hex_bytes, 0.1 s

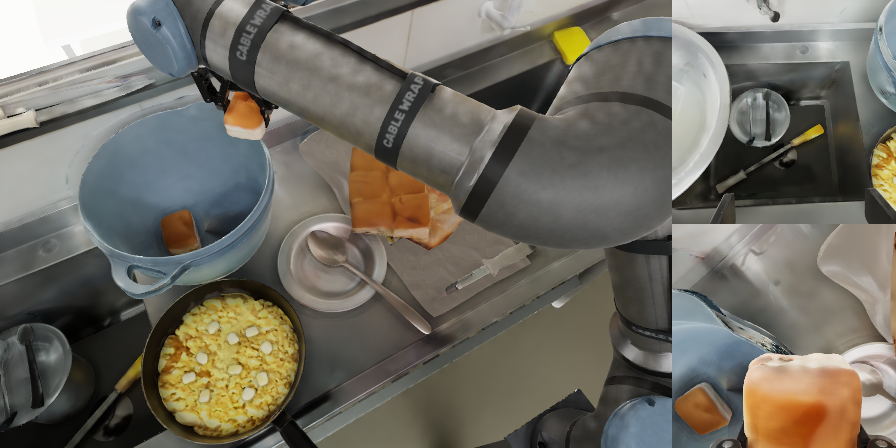R -149 530 528, 2 99 -10, 98 -4 -17, 60. L -462 366 10, -21 88 42, 89 -1 46, 88. Camera 798, 0 86 52, 100 0 0

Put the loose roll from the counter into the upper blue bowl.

7CE7D18187F680F7D052F800800800800800800000
